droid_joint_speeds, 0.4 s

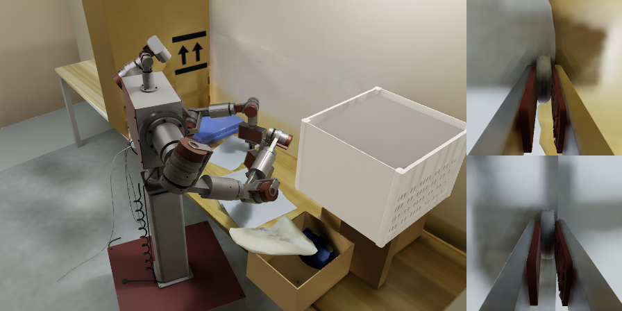R joints 150 -99 -131 -54 46 112 -147, 414 -34 65, -23 10 -97, -19 97 14, 8. L joints -121 -92 121 -75 -15 102 -68, 566 295 15, 0 0 -100, 59 -81 0, 8. Camera -259 -1452 1308, 31 76 -56, 93 -38 0

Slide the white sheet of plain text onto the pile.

[0.02, -0.26, 0.15, 0.47, 0.10, -0.47, -0.09, 1.00, 0.00, 0.00, 0.00, 0.00, 0.00, 0.00, 0.00, 1.00]
